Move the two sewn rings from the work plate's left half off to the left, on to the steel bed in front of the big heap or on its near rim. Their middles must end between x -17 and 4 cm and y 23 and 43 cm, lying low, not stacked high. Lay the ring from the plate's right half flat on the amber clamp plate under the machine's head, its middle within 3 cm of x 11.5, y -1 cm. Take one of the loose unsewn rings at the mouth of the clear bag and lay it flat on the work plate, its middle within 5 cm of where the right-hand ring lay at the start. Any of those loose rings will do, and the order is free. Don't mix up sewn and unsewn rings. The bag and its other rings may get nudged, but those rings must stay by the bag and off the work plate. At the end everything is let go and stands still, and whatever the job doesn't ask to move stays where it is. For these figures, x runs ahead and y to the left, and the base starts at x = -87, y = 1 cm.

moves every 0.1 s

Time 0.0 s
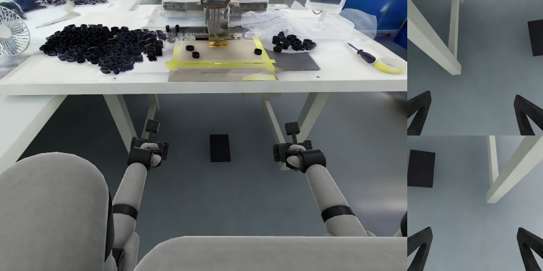C546 R587660384514566574598481499089e574606267 L449658387491565576598521494089e455606269

R498491501501500501500 L504492501 B500500499
R495484501 L507485500500501499500
R490466504504498503500 L515469502501502497500
R489455504505498503500 L520459503502503496500
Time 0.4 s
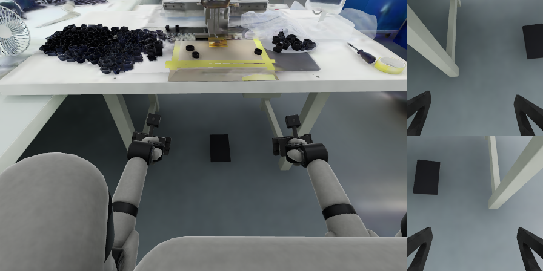C546 R583649386511563577599483499089e574606267 L453649388493564576598519493089e455605269

R487445505506498503500 L524451503502504496500
R486445503505498504500 L526448503501504496500
R487443503506498504492e495501502 L527445504502504495493
R488441505506498504492e493500506 L527441506503504495493
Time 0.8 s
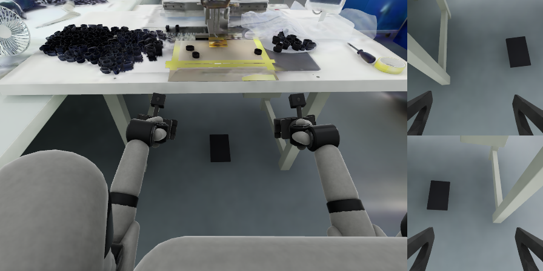C546 R578627388506557582599488501083e574606267 L463628389501563578598513488084e455604271

R485439506506497505487 L529442506502504495488
R483440506506497505491 L530442506502505495491
R484434509508497505486 L529441506503504495487
R482435508507497505491 L528441506503504495492e515489525
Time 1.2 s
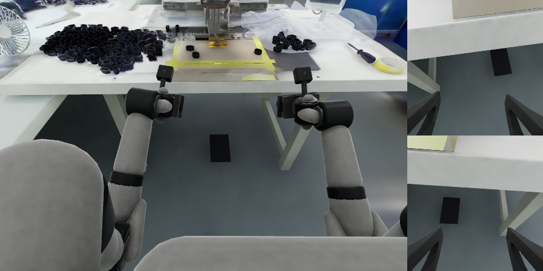C546 R571604390501551586600494503064e572604272 L474605391509561579598507483067e458601280

R483435508507498505487 L530440507503504494487
R482432510508498505491 L532438508503504494491
R481442517506498504492 L534446509502504496492
R480453523504499503500 L535455511502503497500
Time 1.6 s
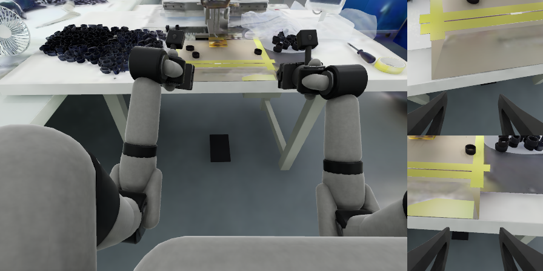C546 R564580395495543590600500506051e568599283 L486583394517558580598501478054e465594291

R483477522 L526474509
R486495517 L518488507
R494503511 L510499504
R497504506 L506500503
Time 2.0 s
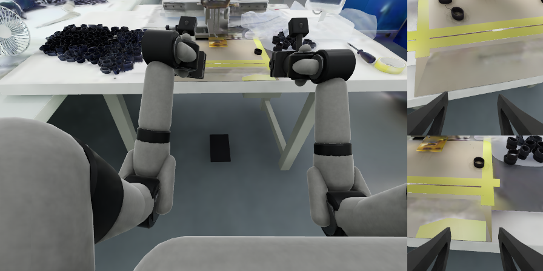C546 R560577402493543590600501507050e565595289 L493578396519557580597500477053e471591296

R498500503 L502499501
hold
hold
hold
B505500500
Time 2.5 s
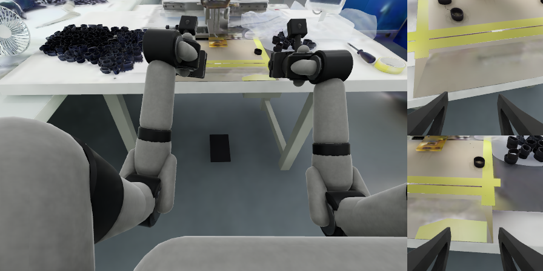C546 R559578402494543590600501506050e565595289 L494578397518557580597500478053e471590296

B510500500
B515500500
B518500500
B518500500
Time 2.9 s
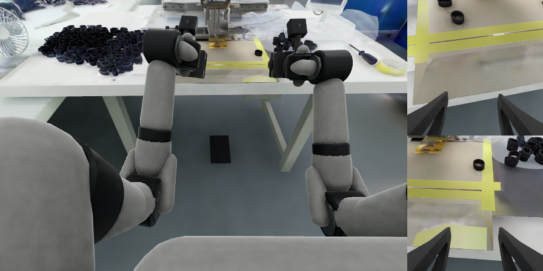C547 R557577401493543590600501508050e564594288 L492577395517557580598500479053e471590294

B518500500
B518501500
B518501500
B519501500
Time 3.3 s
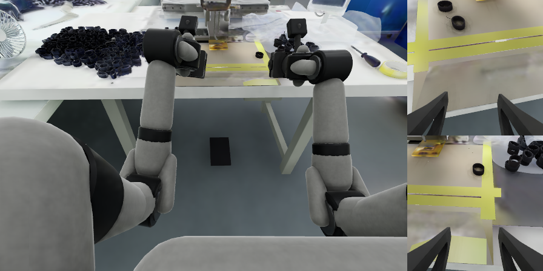C546 R555576400493543590600501508050e562593287 L490575394517557580598500479053e469588293

B519501500
B519501500
B519501500
B519501500
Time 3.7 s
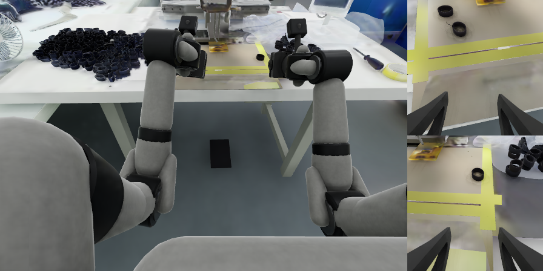C546 R559576400493543590600501507050e566593287 L494576394518557580598500478053e472589293

B519501500
B519501500
B518501500
B518501500
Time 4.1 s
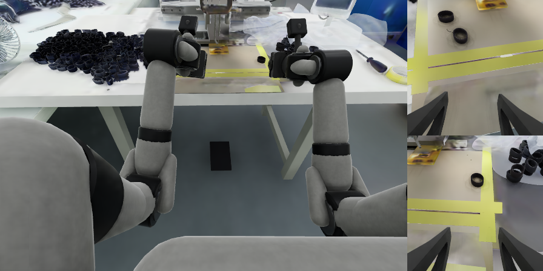C546 R555576403493543590600501508050e562593290 L490576397517557580598500479053e469589296

B518501500
B519501500
B519501500
B519501500
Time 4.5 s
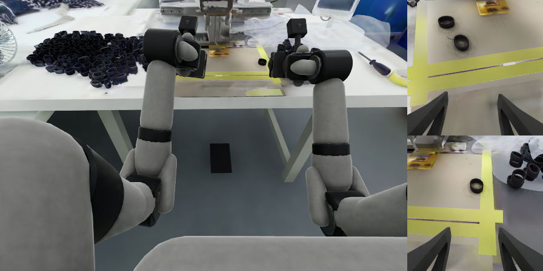C546 R561575405493543590600501507050e568592292 L496575399517557580598500479053e475588298

B519501500
B518501500
B518501500
B518501500
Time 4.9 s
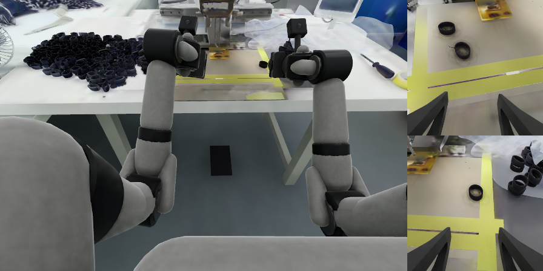C547 R560576401493543590600501507050e566593288 L494576395517557580598500479053e473589294

B519501500
B519501500
B519501500
B519502500
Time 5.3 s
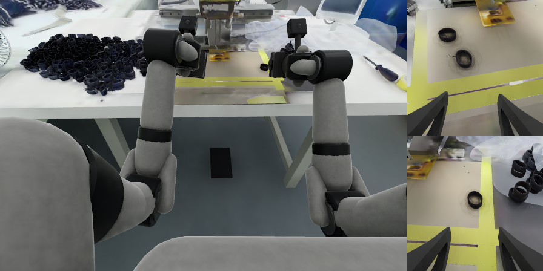C547 R559576401492543590600501508050e567594288 L494577394517557580598500480053e474589293

B519502500
B519502500
B519501500
B518501500
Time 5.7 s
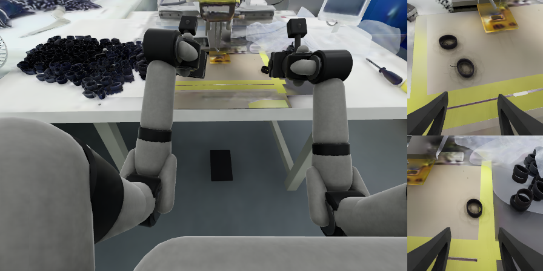C547 R562578406493543590600501508050e569595293 L496578399517557580598500479053e476591298

B518501500
B518501500
B519501500
B519501500
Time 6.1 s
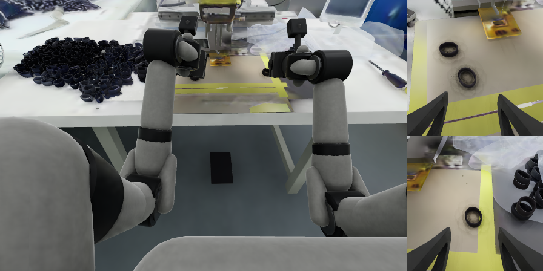C546 R558577401493543590600501507050e564594288 L492577395518557580598500479053e471589294

B514501500
B509501500
hold
hold
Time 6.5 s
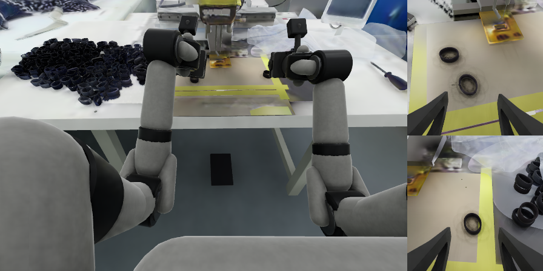C546 R560577400493543590600501508050e567593287 L495577394517557580598500479053e474589293

hold
hold
R499500506 L500501507
R497500513 L500501513
R494513521 L500512522
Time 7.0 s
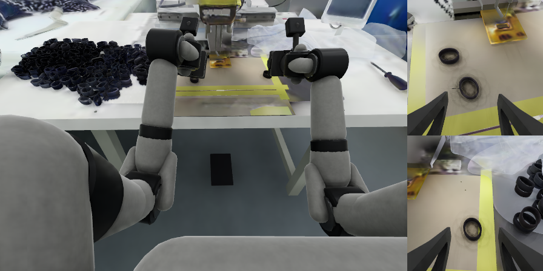C546 R560577404493542590600500507050e567592288 L495578397516558580598501479053e474588293

R492524527 L500522528
R494531519 L500529519
R497528509500499500500 L499527509
R498519504 L499518505
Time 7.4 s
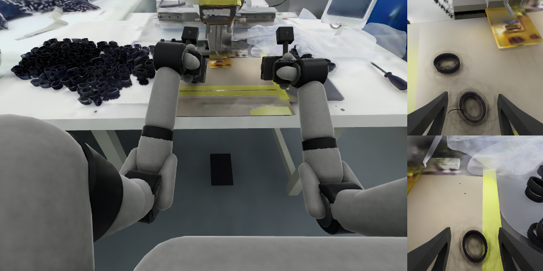C546 R558585411494540591600500506050e565591290 L495587404516557580598500480053e473588294

R499517501e494505496 L501516503
R499515500e493504497 L501510502
R497510500 L501506501
R499506500499499501495 L500504501500501499495
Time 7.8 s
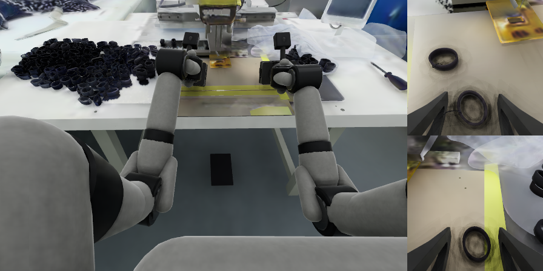C546 R558588411494541591600499507049e564592289 L495590404516557580598500480052e473589293

R500505499499499501495 L500503500500501499495
R500505499499499501493 L500502500500501500493
R500505499499499501493 L499502500500501500493
R500505499499499501493 L499501501500501500493
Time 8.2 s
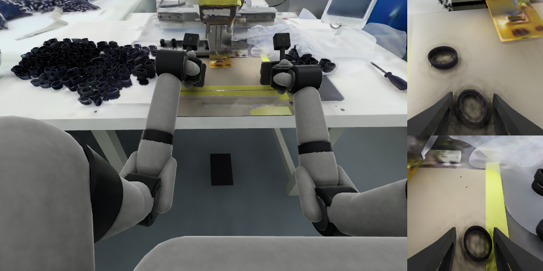C546 R557589411494541591600499507038e564593289 L495591404517558580598500479041e473589293

R501503500499500500493 L500500501501500499493
R501502500499500500493 L500500500500500500493
R500501500500500500493 L500501500500500500493
R500499500500500500493 L500499500500500500493
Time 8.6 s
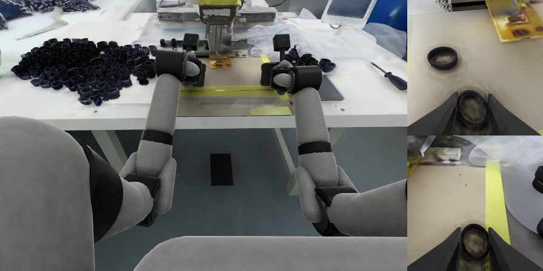C546 R558590411494541591600499507027e564593289 L495591405517557580598500479031e473589293

R500499500500500500493 L500500500500500500493
R500499500500500500493 L500499500500500500493
R500499500500500500495 L500500500500500500495
R500499500500500500495 L500500500500500500495
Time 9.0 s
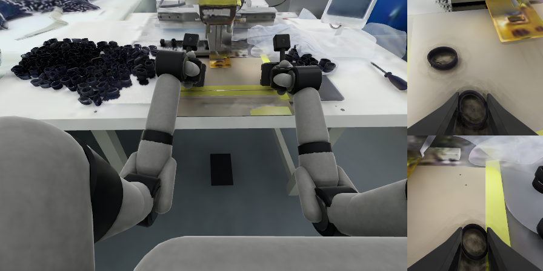C546 R558590411494541591600499507025e564593289 L495591405517557580598500479029e473589293

R500499500500500500507 L500500500500500500507
hold
hold
hold
R499490500 L500492500
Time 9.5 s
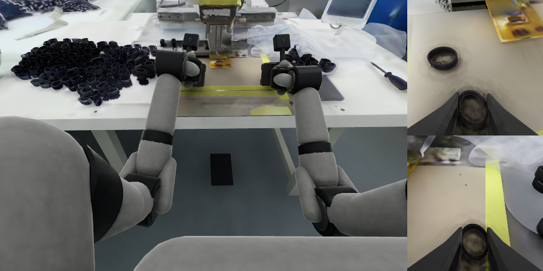C546 R558590411494542591600499507025e563592289 L495591404517557580598500479029e473589293

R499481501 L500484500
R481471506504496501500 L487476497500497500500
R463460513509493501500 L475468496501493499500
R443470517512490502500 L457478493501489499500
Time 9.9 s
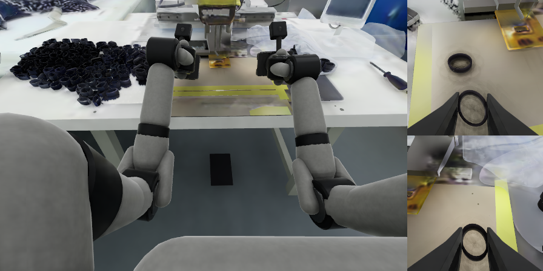C546 R549579414488535593599500513024e561589292 L488582403513557581599500484029e472588294

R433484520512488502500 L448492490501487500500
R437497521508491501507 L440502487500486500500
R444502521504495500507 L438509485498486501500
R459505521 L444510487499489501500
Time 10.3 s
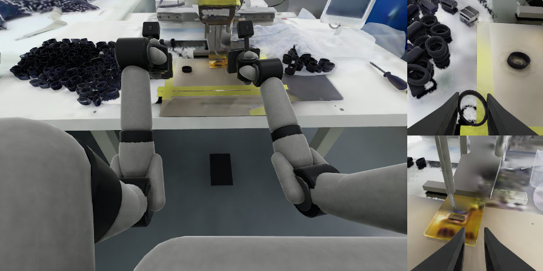C546 R525580423476526594597500524019e554585296 L466582399499557582600499502029e469590292

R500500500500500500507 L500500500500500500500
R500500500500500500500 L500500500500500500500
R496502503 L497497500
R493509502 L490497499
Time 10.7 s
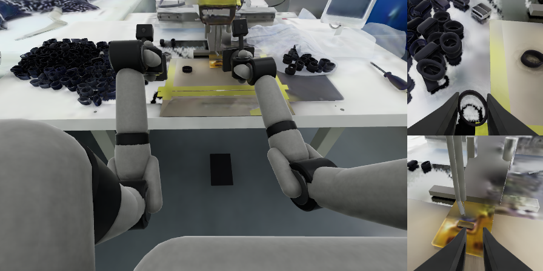C546 R524580424476526594597501525017e552583297 L464583398498557582600499503029e468590291

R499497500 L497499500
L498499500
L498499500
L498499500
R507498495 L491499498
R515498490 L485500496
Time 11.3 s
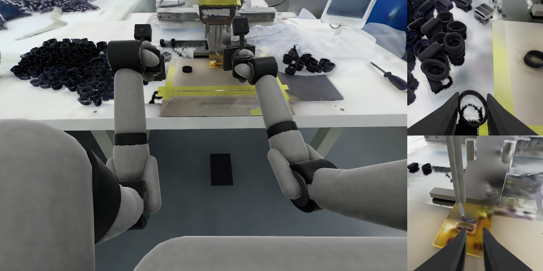C546 R525577423476524594597500524017e553584297 L461582398497557582600500504029e467591290

R532501481496502498511 L477505494500497501500
R544510473490505498511 L475511494499496501500
R541508475489505498525 L480517495499497500500
R535504480490505498520 L488518497500498500500
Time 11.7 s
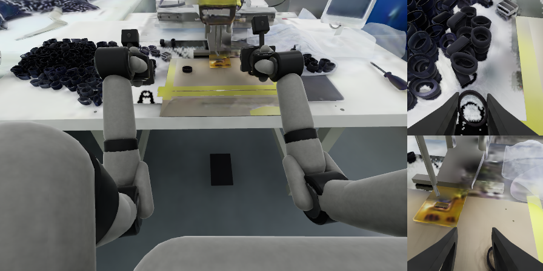C546 R539577414482535592598500519040e559588293 L453586396492557582600501509029e464592288

R522503486493504498514 L495515498
R517502491496503499505 L496512498
R512505494497502499500 L497507499
R511504496497502499500 L498505500
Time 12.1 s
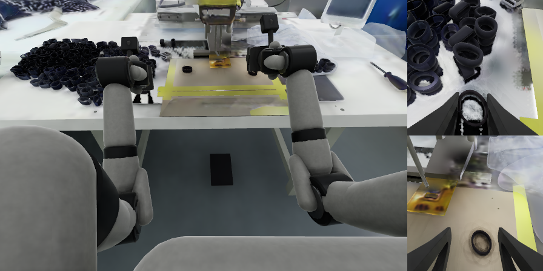C546 R544577411485540590599499517049e561589293 L452590395492557582600501509029e464594286

R506505497 L499503500
R505502499 L499502500
R504501499 L499502500
R504502499 L499502500
R504502500 L499502500
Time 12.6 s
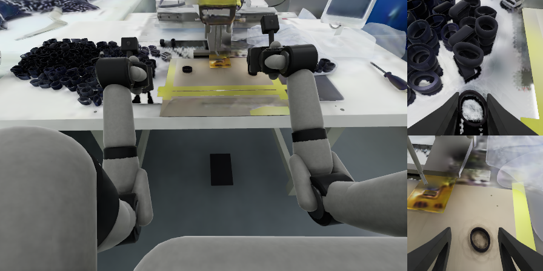C546 R545577410485541590599500516049e561589293 L452590395492557582600500509029e464594285

R504503500
R503502500
hold
hold
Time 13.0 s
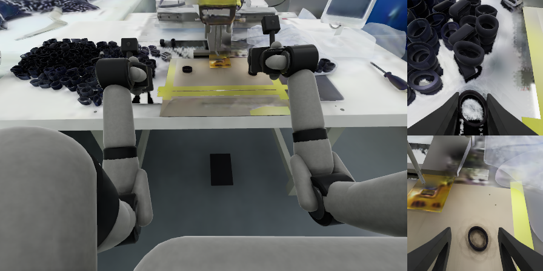C546 R546578410486541590599499516049e561589293 L451590395492557582600500509029e464594285

L500500500500500500516
L500500500500500500516
L500500500500500500511
hold
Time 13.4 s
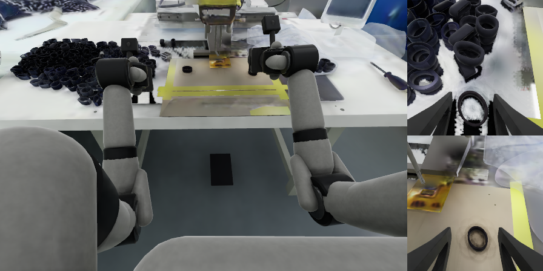C546 R546578410486541590599499516049e561589293 L451590395492557582600500509044e464594285

hold
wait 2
R500502501 L500492499
R500505502 L500485497
R499509505 L510472501
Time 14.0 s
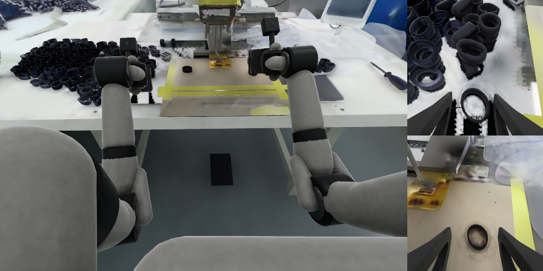C546 R546579411486542590599499515049e561589293 L451589395492558581600500509044e464593287

R499512507 L522458507501501500500
R498516508 L539467520501507500508
R497518508 L552484529501512500508
R498516506 L554497531500513500509
